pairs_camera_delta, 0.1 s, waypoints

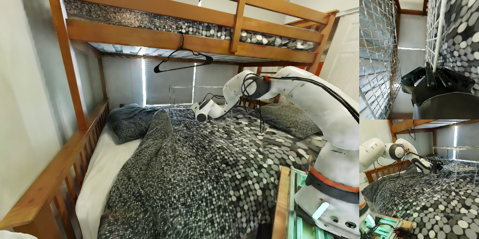R 192 -110 1269, 12 -29 95, -2 95 30, 6. Camera 509, 3 -94 -35

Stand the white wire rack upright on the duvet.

position x=-4 y=+12 z=+13 rotation rx=-0.4 ry=-1.9 rz=-0.6 grip=-6
